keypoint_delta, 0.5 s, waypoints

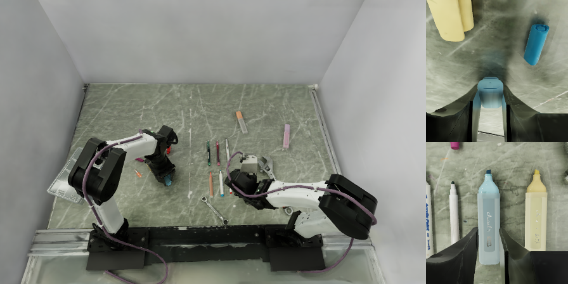R 144 944 382, -4 71 70, 100 1 5, 23. L -150 953 402, -1 100 0, 82 1 58, 23. Camera 968, 3 85 52, 100 -3 0

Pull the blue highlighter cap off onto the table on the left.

R502502500526499502480499499 L499500500483500483520500510
